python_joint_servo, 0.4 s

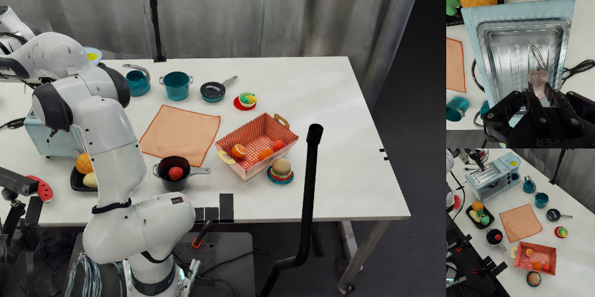R joints 24 41 19 -71 -22 113 51, 631 430 236, 14 -6 -99, 11 99 -4, 26. Camera -450 -179 1157, 65 -1 -76, -2 -100 0
arm.servo_j([0.415, 0.708, 0.329, -1.231, -0.380, 1.978, 0.897])
arm.gripper.move(0.026)

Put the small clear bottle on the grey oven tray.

arm.servo_j([0.411, 0.707, 0.325, -1.265, -0.382, 2.015, 0.903])
arm.gripper.move(0.000)
